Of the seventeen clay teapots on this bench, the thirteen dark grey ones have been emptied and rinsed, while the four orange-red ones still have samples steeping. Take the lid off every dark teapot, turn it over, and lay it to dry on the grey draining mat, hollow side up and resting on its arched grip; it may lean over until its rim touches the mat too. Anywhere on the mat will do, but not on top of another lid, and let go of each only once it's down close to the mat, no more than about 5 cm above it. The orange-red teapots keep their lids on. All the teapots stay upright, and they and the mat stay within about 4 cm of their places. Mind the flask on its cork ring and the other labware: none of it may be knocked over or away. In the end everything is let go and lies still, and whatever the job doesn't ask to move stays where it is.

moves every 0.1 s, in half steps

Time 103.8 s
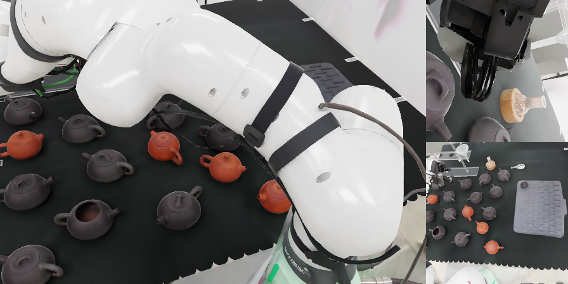C546 R422648468546564562420500560067e476577363

R534534501504504498500
R552550501506508495500
R565566506509510493500
R569578509509512493500
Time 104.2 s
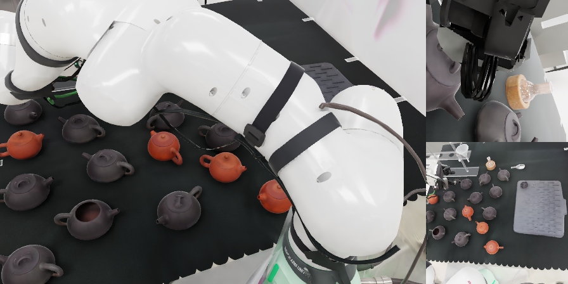C546 R429656468549562561422500562067e476577363

R558578516510508495500
R546574521508506495500
R531562525506504497500
R523552526506502499500
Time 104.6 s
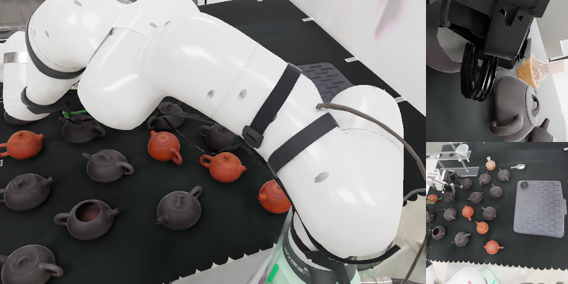C546 R436667469552560561424501564067e475579364

R512536523
R506526521
R504514518
R502508516
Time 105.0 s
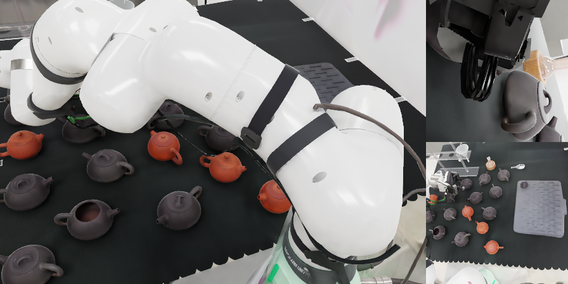C546 R437671470552559561423500564067e475581365

R500504516
R501504514
R501504514
R499504514
R499504512
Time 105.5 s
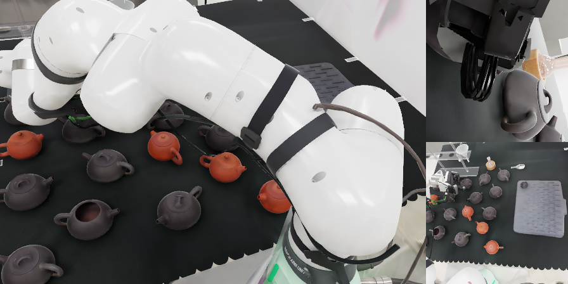C546 R438671471552559562424499565067e476582365

R497502508
R496500504
hold
hold
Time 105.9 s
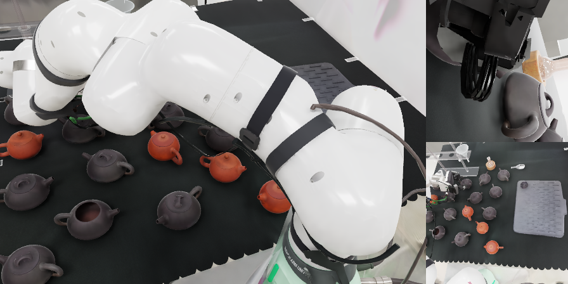C546 R437672472552559562424499565067e476583366

hold
R502498498
R504498498
R504498498
R504498498
R504500496
R504500496
R502500496
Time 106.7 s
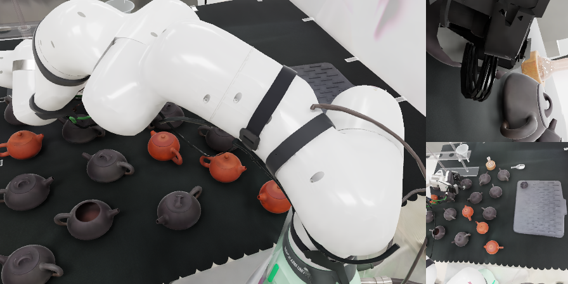C546 R437671472552558562424499565067e476583366

hold
hold
hold
R500500498498500498465
R500500498498500498465
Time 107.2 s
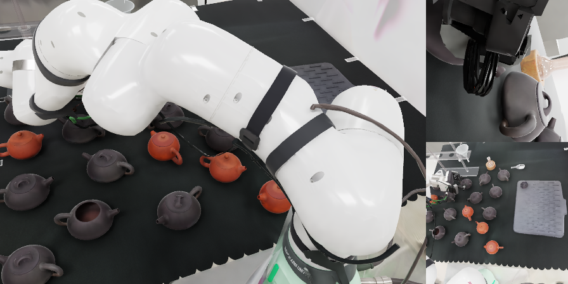C546 R437671472552558562424499565062e476583366

R500500498498500500474
R498500498498500500483
R498500498500500500483
R498500498500500500483
R498492498
R498484498
R500464498
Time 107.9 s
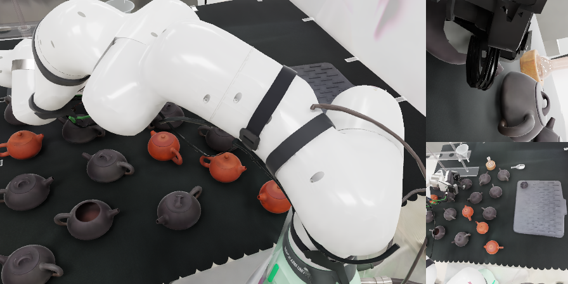C546 R437671472553558562424499565054e476583366

R500446500
R510424501498502504490
R519410504499502508490
R543410508496510522490
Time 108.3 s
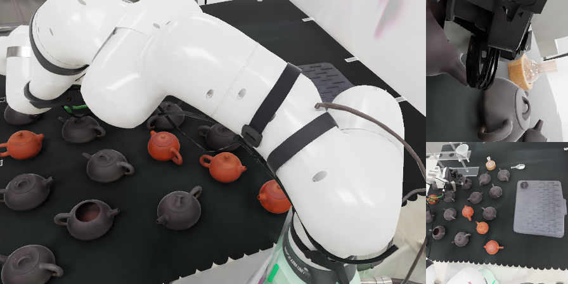C546 R437662473552559561425498566054e477577366

R565416510492516537490
R594432515488524558490
R618442518485532574490
R647452519485538586490
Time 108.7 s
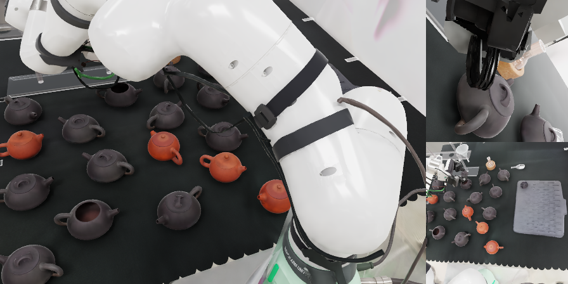C546 R447652479542574553434485574054e486559368

R662460516483542592490
R674470509483542594490
R673478503483542594490
R671484501485538590490
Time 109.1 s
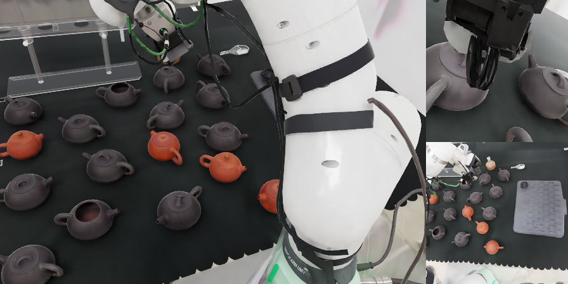C546 R470648487519589541459469586054e504540372

R667488505487536588490
R664492510488534584490
R660494516490534579490
R661498522491534575490
